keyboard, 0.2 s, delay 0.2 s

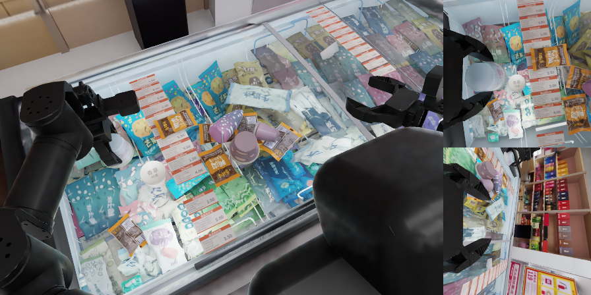R 334 585 523, -65 26 71, 74 0 67, 94. L -286 726 423, 12 99 5, 28 1 -96, 78. Camera 757, 0 86 51, 100 0 0

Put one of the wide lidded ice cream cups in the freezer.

L> a3 f29 w2 x7
